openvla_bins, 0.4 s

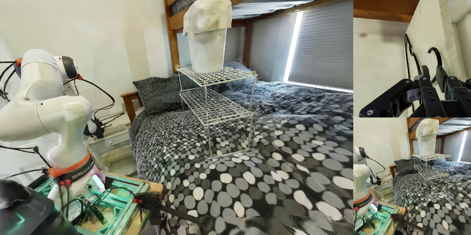R -605 70 1207, 21 -23 95, 17 97 20, 17. Camera 484, -14 -89 -44

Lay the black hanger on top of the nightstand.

112 86 71 92 129 149 174
